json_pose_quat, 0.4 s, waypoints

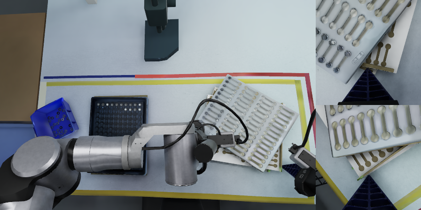R 195 -345 33, 8 37 -92, 74 -65 -20, 0. L 280 -79 40, 5 -31 -95, -100 -9 -2, 0. Camera 305 1 717, 14 10 -99, 1 -100 -10
{"right": {"position": [0.195, -0.345, 0.033], "rotation": [0.159, -0.901, -0.388, -0.113], "gripper": 0.000}, "left": {"position": [0.280, -0.079, 0.040], "rotation": [0.100, 0.728, -0.667, 0.124], "gripper": 0.000}}

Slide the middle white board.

{"right": {"position": [0.193, -0.327, 0.036], "rotation": [0.135, -0.887, -0.425, -0.123]}, "left": {"position": [0.290, -0.086, 0.043], "rotation": [0.116, 0.699, -0.695, 0.123]}}
